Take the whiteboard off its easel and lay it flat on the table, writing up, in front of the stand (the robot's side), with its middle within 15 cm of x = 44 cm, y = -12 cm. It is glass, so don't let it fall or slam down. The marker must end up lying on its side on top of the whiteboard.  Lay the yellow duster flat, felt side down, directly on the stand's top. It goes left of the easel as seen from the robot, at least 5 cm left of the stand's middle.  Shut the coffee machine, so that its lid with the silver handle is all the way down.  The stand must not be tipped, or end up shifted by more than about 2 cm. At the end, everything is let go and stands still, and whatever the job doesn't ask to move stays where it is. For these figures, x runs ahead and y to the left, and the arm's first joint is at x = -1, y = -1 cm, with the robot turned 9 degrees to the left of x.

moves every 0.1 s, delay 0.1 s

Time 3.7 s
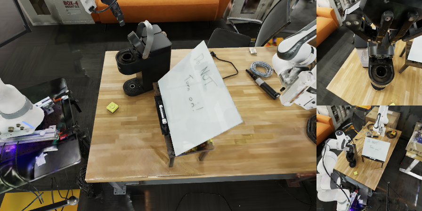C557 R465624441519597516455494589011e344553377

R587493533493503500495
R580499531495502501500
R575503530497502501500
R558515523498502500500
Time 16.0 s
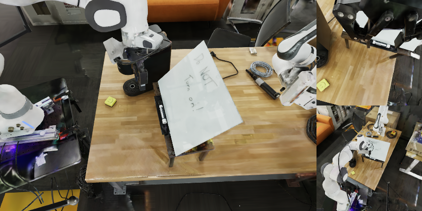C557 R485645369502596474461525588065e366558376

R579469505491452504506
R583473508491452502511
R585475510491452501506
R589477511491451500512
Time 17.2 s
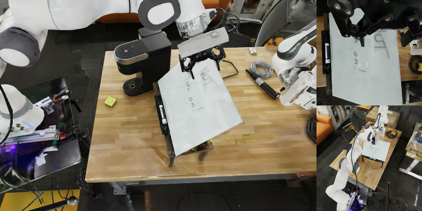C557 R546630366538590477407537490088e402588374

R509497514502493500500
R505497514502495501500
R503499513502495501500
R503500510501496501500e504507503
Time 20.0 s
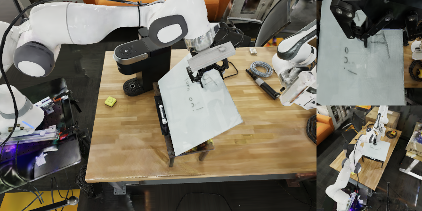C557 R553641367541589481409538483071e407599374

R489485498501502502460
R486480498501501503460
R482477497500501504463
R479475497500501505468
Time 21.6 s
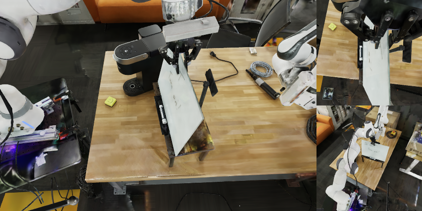C557 R519618361511596476402507483025e395580374

R464503492498500509500
R477504495498499505500
R488504496499499503500
R493503497
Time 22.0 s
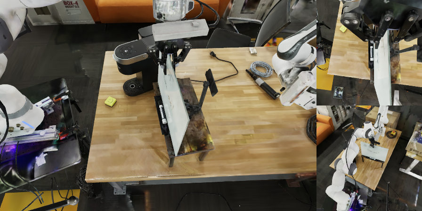C557 R510618360503597475401499484025e391575373

R496502497
R497501497
R497500498
R498499499
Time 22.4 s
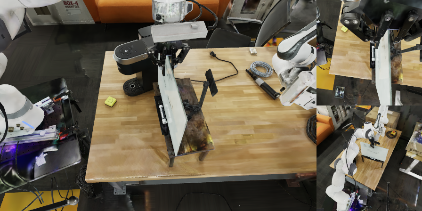C557 R508619359502597475401498484025e390574373

hold
hold
R502500500
R503500499
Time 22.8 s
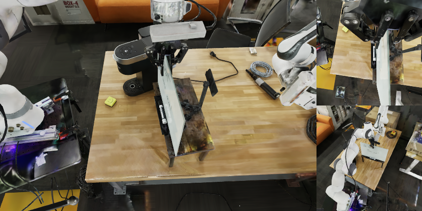C557 R507618359501597475401497483025e389573373

R503501499
R503501499
R503501500
R502500500
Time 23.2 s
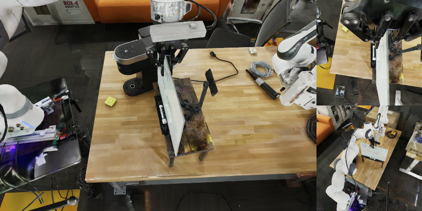C557 R508618359502597475402497483025e389573373

hold
hold
R501500500500500499475
R501500500500500499475
R500500500500500500479
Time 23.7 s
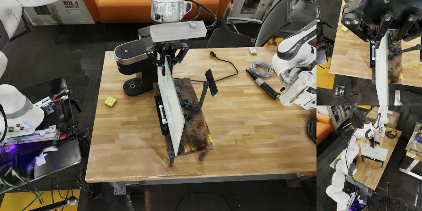C557 R508618359503597475402498483017e389573373

R499500500500500500489
R499500500500500500495
R499500500500500500495
R499500500500500500495
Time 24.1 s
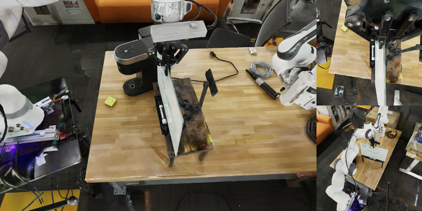C557 R508618359503597475402498483006e389573373

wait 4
R499491500
R499483500
R498473500
R496464500500501499495
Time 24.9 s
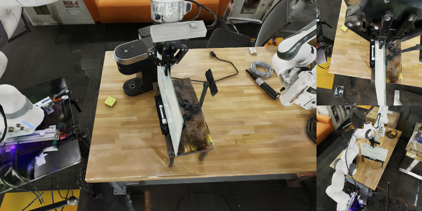C557 R508618359503597475402498483006e389573373

R490453498500500495495
R482443497501500492495
R483446497501500492495
R485453498501500493495
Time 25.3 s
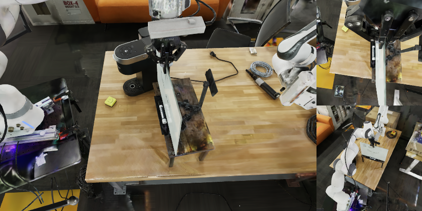C557 R506614359504597475401499483006e387572373

R491463500501500494495
R497472501501500495495
R501477502501500495495
R503477502501500495495
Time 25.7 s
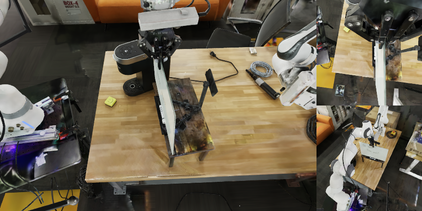C557 R503610358505597474401501483006e382568373

R503477502501500495495
R501480501501500496495
R501487501
R502494500
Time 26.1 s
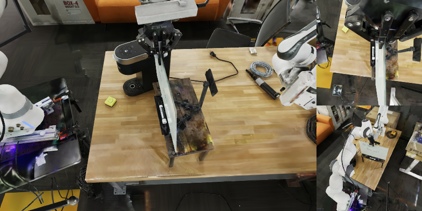C557 R503604358509596475402505483006e381567373

R503501499
R504504499
R504504499
R504504499
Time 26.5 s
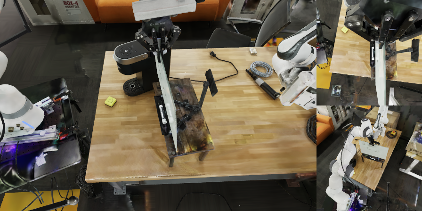C557 R502603359510596475402506483006e380566373

R504503499
R503501500
R503499500
R502498501
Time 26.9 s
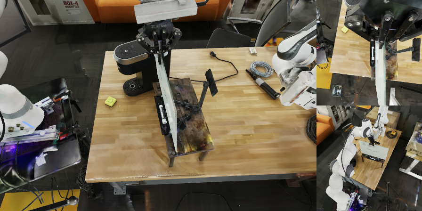C557 R503604358509596475402505483006e381567373

R501497501
hold
hold
R498501501
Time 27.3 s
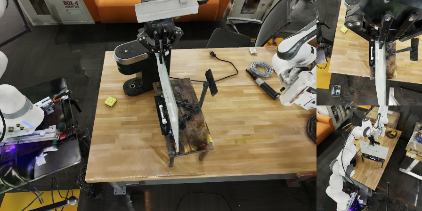C557 R504603358510596475402506483006e382567373

R498501501
R498501500
R498501499
R498500499
